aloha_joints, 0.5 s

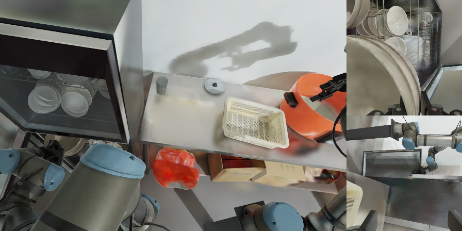R joints -129 -122 -48 -163 133 109, 401 -567 425, -9 94 -33, -3 33 94, 88. L joints -32 -97 -127 -37 65 -198, 456 562 94, 41 -12 -90, -86 26 -43, 20. Camera 46 195 939, 53 -20 -82, -21 -97 10
[-0.562, -1.690, -2.224, -0.642, 1.140, -3.456, 0.23, -2.256, -2.121, -0.832, -2.844, 2.319, 1.905, 1.00]

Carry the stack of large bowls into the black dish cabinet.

[-0.569, -1.770, -2.253, -0.487, 1.024, -3.488, 0.00, -2.256, -2.121, -0.832, -2.844, 2.319, 1.905, 1.00]
